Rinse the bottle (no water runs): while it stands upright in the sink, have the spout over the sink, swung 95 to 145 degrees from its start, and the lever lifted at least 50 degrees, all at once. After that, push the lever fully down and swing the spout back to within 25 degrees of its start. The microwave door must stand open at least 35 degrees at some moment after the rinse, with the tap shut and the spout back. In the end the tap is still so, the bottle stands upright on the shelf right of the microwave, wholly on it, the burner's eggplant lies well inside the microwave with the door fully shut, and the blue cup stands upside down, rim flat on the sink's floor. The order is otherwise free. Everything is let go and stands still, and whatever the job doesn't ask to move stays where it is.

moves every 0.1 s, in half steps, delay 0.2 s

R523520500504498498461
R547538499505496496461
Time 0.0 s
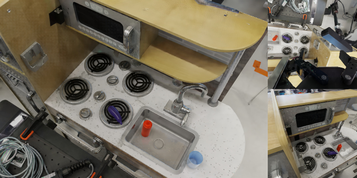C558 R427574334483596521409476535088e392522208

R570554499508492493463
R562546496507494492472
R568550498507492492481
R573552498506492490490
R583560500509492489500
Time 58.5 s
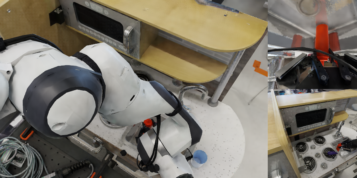C558 R516720352479562576404502472033e465578304

R478338490499502506490
R471378486498502508490
R468418484497502510490e471422486
R467458481497500510490e482452492
R469480482495500509490
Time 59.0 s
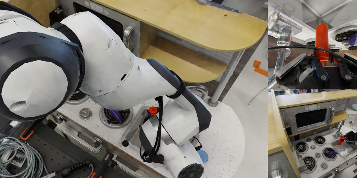C558 R518699353482561577404504474033e460564303

R472488484496500507490
R477486487496500507490
R484484488497500505490
R491482495
R497486498
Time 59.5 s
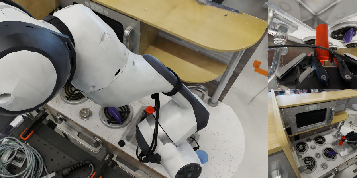C558 R515698351480562576404501473033e459560303

R500492500
hold
R503506499
R503508499
R503508499
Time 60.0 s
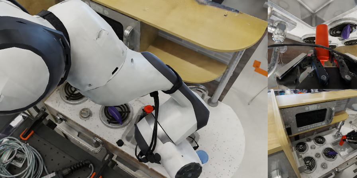C558 R514695351479562576404500474033e458558302

R503508499
R503508499
R503508499
R503506499
R502506501
R502506501
R502506501
R501504503
R501504503
R502502504
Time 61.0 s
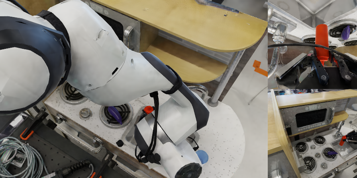C558 R514696351479562576404500474033e458558302

R502502504
R505500503
R505500503
R503500502
hold
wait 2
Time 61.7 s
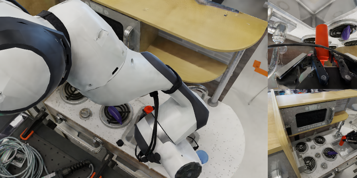C558 R514696351479562575404500473033e458558302

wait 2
R524462491502504501490
R547426483502508501490
R566390473502512501490
R573362470501514503490
R571348469502516504490
R564344470504516505490
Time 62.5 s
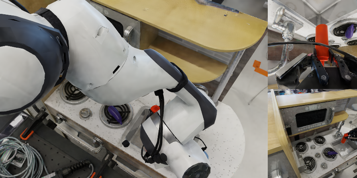C558 R523688348483563576403502477033e457554300

R557350468503516506490
R552354465503516506490
R551358467503516506490
R551360467503516506490
R547368502503514506490
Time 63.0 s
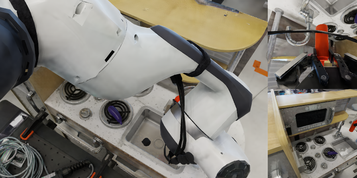C558 R539662343491563577401503486033e455543293

R545376535503514506490
R524414567500508507490
R506452586499506506490e486492504
R492482594499504506490e489502515
R485498598499502506490
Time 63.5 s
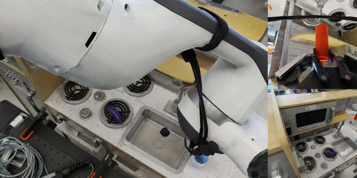C558 R549642349496561579400503493033e452537289

R489500588499502506490
R496502576
R502504561
R505508551
R507510543501506503490
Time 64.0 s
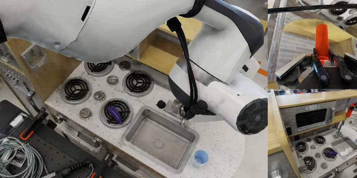C558 R545642365494562578400502492033e450538292

R506510538501506503490
R506508534501506503490
R504506530502506504490
R505502524502506504490
R504506516502506504490
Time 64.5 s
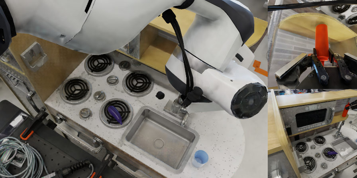C558 R545644371495562578400502492033e450541294

R505512512501506503490
R506516510501504503490
R506512510
R504508509
R503508506502504504490
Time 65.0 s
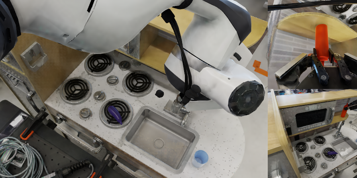C558 R546645372495562578400502492033e451542295

R503508506502504504490
R501508505502504504490
R501508505
R501508505
R501508503
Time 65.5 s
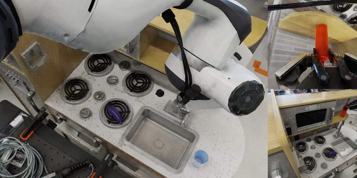C558 R546645373495562578400501493033e451542296

R499508502
R497508501
R497508498
R497508498
R497508498
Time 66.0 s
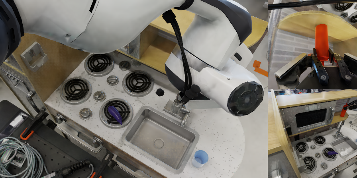C558 R546645373496561579400501494033e451543296

R497508498499500502529
R497508498499500502529
R497508498497498501529
R497502498500498500522
R503482471501500498514
R505468443501500498505
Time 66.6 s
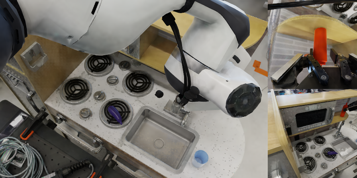C558 R546649373495562578400499494056e452543296

R506462418
R483458400503498499492
R461456392503498499492
R446456402503498502493
R413460434502500501500
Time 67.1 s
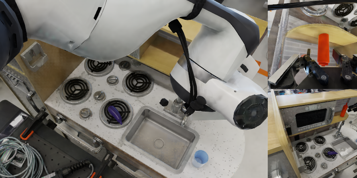C558 R550647362498564577400501497053e451541294

R388466466502502501500
R374474487500504500500
R365480498497506498500
R365482503497508498500
R370482501498510499500
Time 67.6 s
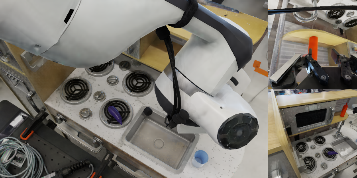C558 R538645356500565576400499500053e445532289

R371482500498510499500
R373482496501510498500
R376482495501510498500
R376484495499510497500
R376484495498510499500
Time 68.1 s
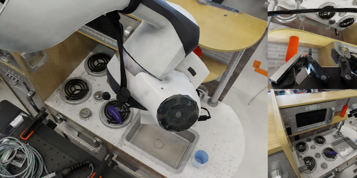C558 R519646360505567574400499507053e434524285

R376484495498508499500
R390488515498508499500
R406492536499506497500
R429494535
R456498540
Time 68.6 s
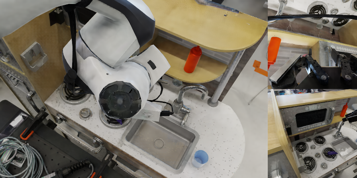C558 R502646366510568573401499515053e427520281

R481500537
R501500538
R508506535
R507508525
R504510521
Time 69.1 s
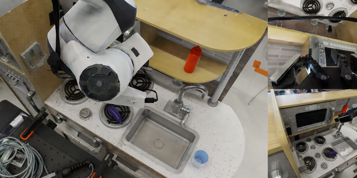C558 R497645374510567574401499514053e425521283

R501508519
R501506519
R501504519
R502504517
R502502517
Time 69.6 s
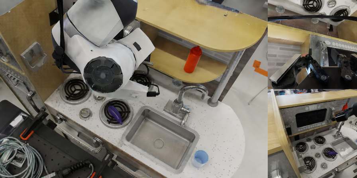C558 R498647379510567573401500514053e425523287

R501502514
R499502509
hold
hold
R498500496
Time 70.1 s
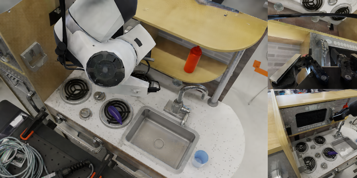C558 R498647382510567573401500514053e425524289

R496498495
R495498497
R497496498
R497496498
R499494497
